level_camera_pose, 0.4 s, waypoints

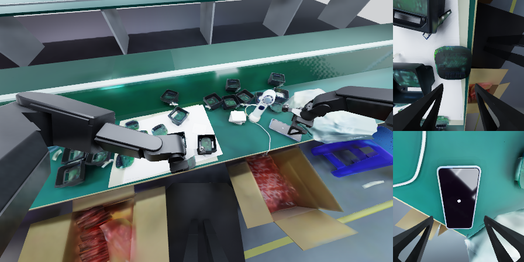R 512 501 312, 2 100 -1, 56 0 83, 99. L -72 489 120, -1 100 -1, 22 -1 -98, 61. Base. Camera 551, 0 87 49, 100 0 0
R628625328502600499556500583099 L482622280499600499522499402061 B500500500

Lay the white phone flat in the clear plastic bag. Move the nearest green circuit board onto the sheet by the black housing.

R629607322501600500556499583100 L482603275500600499523499403062
